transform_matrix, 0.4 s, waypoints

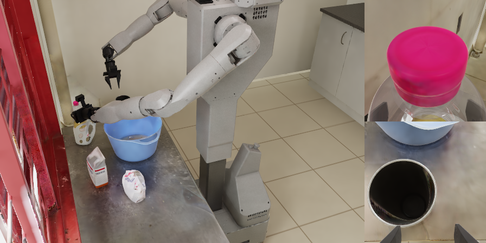R 461 -428 228, 1 67 -75, 100 -1 0, 44. L 703 -282 189, 46 -82 -34, -87 -49 0, 64. Base. Head 0 61. Camera 753 1529 1307, -28 -77 -56, -94 34 0
right matrix: 0.007 1.000 0.012 0.461 0.746 -0.013 0.665 -0.428 0.665 0.005 -0.746 0.228; gripper: 0.044
left matrix: 0.165 -0.872 0.461 0.703 -0.300 -0.490 -0.818 -0.282 0.940 -0.003 -0.342 0.189; gripper: 0.064
base: 0.000 0.000 0.000
head: 0.000 1.057

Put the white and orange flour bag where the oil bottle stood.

right matrix: 0.007 1.000 0.013 0.461 0.747 -0.014 0.665 -0.428 0.665 0.005 -0.747 0.228; gripper: 0.045
left matrix: 0.163 -0.875 0.455 0.703 -0.297 -0.483 -0.824 -0.283 0.941 -0.001 -0.339 0.187; gripper: 0.030
